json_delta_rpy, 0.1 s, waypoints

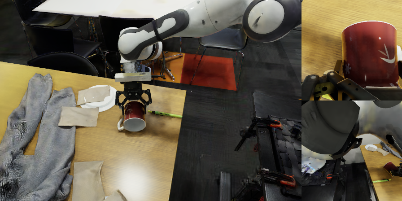R 668 -73 48, -20 58 -79, 95 31 -1, 88. Camera 471 423 683, 17 -67 -72, -97 -25 0

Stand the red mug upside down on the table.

{"arm": {"position": {"x": 1.1, "y": 1.9, "z": 0.5}, "rotation": {"roll": 0.1, "pitch": -0.4, "yaw": -0.1}}}
